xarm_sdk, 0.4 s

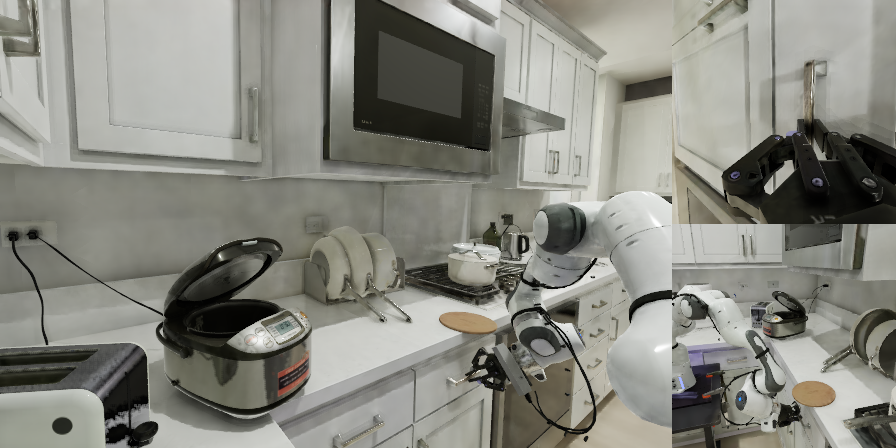R 547 -396 -152, 75 24 -61, 63 -1 77, 14. Camera -2 572 431, 80 -60 -8, -60 -80 1
arm.set_servo_cartesian([546.7, -395.9, -151.9, 128.4, -9.1, 100.8])
arm.set_gripper_position(136)

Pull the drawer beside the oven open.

arm.set_servo_cartesian([479.6, -394.9, -148.9, 128.4, -9.1, 100.7])
arm.set_gripper_position(0)
